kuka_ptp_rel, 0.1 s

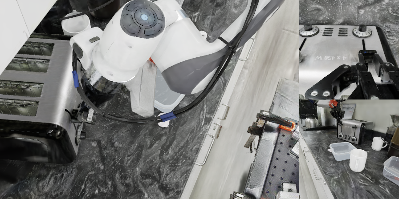R joints -67 47 89 -127 -72 134 42, 592 171 174, 38 11 -92, -30 95 -1, 21. Camera 288 520 963, 19 -47 -86, -92 -38 0

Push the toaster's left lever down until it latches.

PTP_REL {A1 0.90, A2 0.21, A3 -1.68, A4 -0.22, A5 -1.67, A6 1.26, A7 1.21}
GRIP(0.0)
